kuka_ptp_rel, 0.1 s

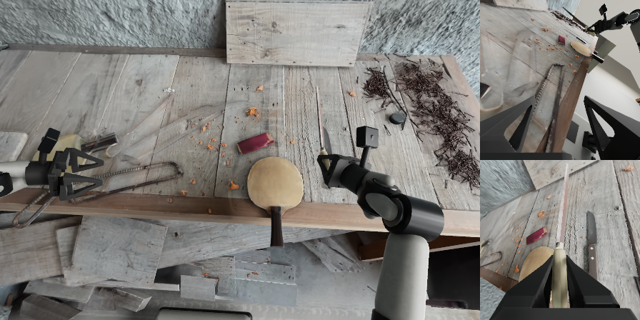R joints -24 46 13 -87 57 63 -24, 636 -391 93, 73 38 -56, 14 -89 -43, 20. L joints -21 46 -3 -103 37 47 -66, 580 178 86, 26 -87 -43, -82 -43 37, 83. Torso joints 629. Base. Camera 334 -205 624, 48 4 -88, 5 -100 -2

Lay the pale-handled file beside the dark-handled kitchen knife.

R: PTP_REL {A1 -0.34, A2 1.60, A3 -1.27, A4 1.20, A5 -2.28, A6 -1.46, A7 -1.20}
R: GRIP(5.1)
L: PTP_REL {A1 -0.27, A2 1.22, A3 -0.68, A4 0.00, A5 -1.79, A6 -1.59, A7 -1.16}
L: GRIP(83.9)
